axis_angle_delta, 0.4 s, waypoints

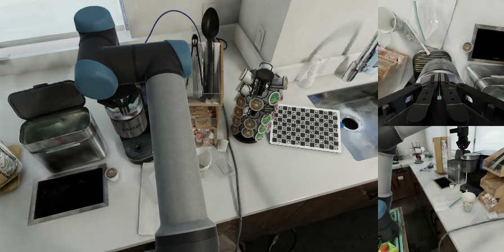R 654 63 355, 3 0 -100, -10 100 0, 1. Camera 142 -1 912, 57 -15 -80, -27 -96 -1

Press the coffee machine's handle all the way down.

position: -0.1 0.0 -0.3
